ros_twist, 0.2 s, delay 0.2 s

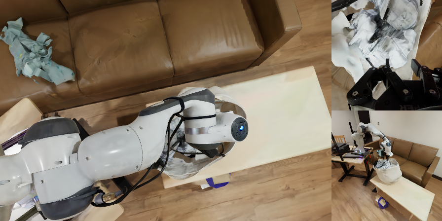R 595 -265 86, -11 33 -94, -26 90 34, 53. Camera 445 -265 1080, 10 11 -99, 73 -68 0

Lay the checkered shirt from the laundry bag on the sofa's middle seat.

twist: {linear: {x: -0.005, y: -0.004, z: -0.026}, angular: {x: -0.01, y: -0.02, z: 0.03}}
gripper: {position: 0.053}
